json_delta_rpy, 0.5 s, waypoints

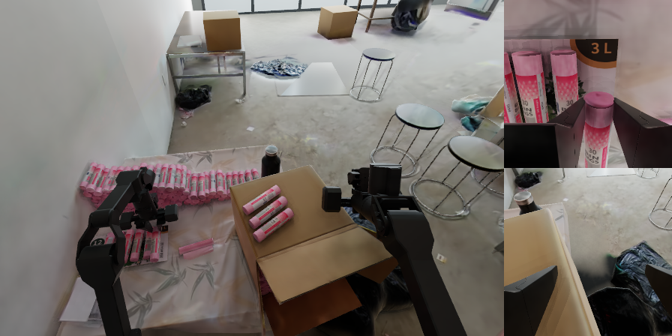R 356 -292 295, 80 -2 -60, -3 -100 -1, 86. L 386 330 62, -10 -2 -99, 20 -98 0, 21. Camera -61 -25 819, 71 1 -71, 0 -100 -1

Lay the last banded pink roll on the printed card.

{"right": {"position": {"x": -0.1, "y": -0.2, "z": 0.1}}, "left": {"position": {"x": 2.4, "y": 1.4, "z": -11.7}, "rotation": {"roll": -0.1, "pitch": -0.1, "yaw": -0.4}, "grip": 0.16}}
